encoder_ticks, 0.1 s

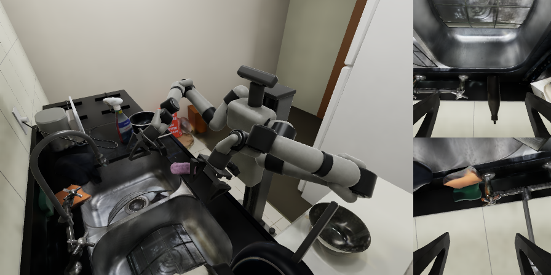R joints 50 121 99 -137 -23 -10 -60, 526 -135 361, 85 0 -53, 10 98 16, 68. L joints 30 100 94 -141 11 -44 -79, 407 174 378, 60 -1 -80, -1 100 -2, 89. Torso joints 560. Base. Camera 617 523 843, -46 -69 -56, -83 56 0
2618,3420,3178,490,1783,1935,1362,68,2394,3190,3121,445,2173,1548,1151,89,560,0,0,2048

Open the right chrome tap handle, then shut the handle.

2601,3505,3084,531,1637,1946,1441,56,2394,3190,3121,445,2173,1548,1151,89,560,0,0,2048
